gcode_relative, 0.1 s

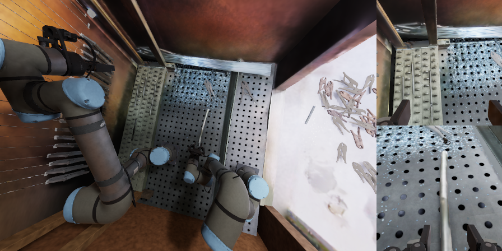R 143 95 134, 75 0 -67, 0 -100 0, 46. L 378 549 713, 48 1 -88, 2 -100 0, 88. Camera 187 60 1160, 8 15 -99, 26 -96 -13

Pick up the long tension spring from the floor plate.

T1 G91 G1 X-1.1 Y1.3 Z-12.3 A0.0 B0.0 C0.0 S46.7
